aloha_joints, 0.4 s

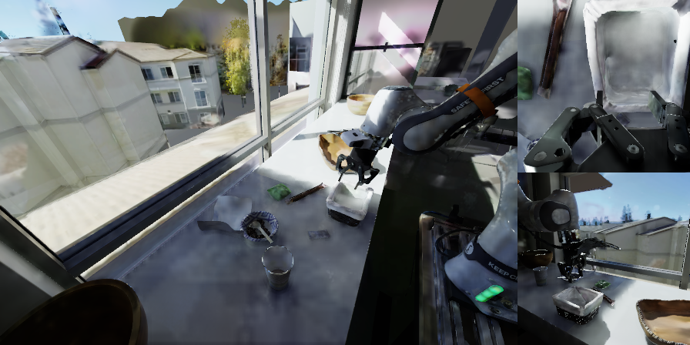R joints 21 -23 -41 -161 -22 152 -84, 392 -89 159, 17 3 -99, -98 11 -16, 59. Camera 322 564 615, 50 -66 -56, -82 -57 -6
[0.372, -0.399, -0.711, -2.818, -0.390, 2.661, -1.467, 0.67]

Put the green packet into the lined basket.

[0.579, -0.045, -0.787, -2.520, -0.075, 2.606, -1.571, 0.80]
